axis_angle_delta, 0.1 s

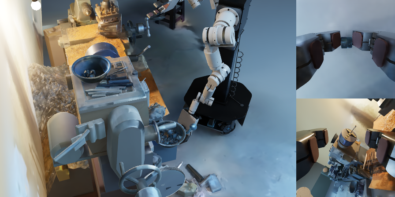R 534 177 1033, 29 95 8, 46 -6 -89, 101. L 184 414 35, 17 33 -93, 89 -45 0, 26. Base. Head 10 62. Camera -378 2267 2258, 31 -67 -67, -91 -41 0

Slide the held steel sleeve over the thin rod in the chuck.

right position: 0.0 0.0 0.0; rotation: -0.12 -0.43 0.90 0.1
left position: 0.0 0.2 0.8; rotation: 1.00 0.05 -0.04 0.1; gripper: 2.6
base: 0.0 0.0 0.0
